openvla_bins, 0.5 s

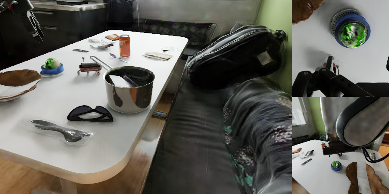R -446 -245 785, 24 78 58, -36 -48 80, 88. Camera 356, 4 -86 -50

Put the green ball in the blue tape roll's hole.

done
